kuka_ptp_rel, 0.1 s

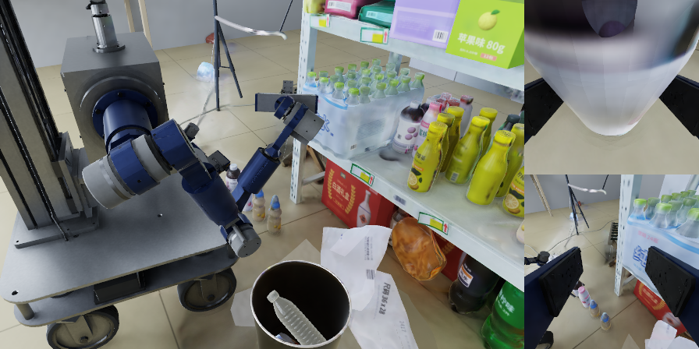R joints -68 104 85 -122 42 93 -33, 447 8 594, 45 83 -33, 88 -48 1, 61. L joints -85 -83 65 -61 -76 70 114, 370 357 70, 51 -70 -50, -80 -59 0, 86. Camera 6 -865 998, 31 76 -56, 93 -38 0

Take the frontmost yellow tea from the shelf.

R: GRIP(61.8)
L: PTP_REL {A1 0.76, A2 0.02, A3 -0.28, A4 -1.84, A5 0.15, A6 0.55, A7 -1.03}
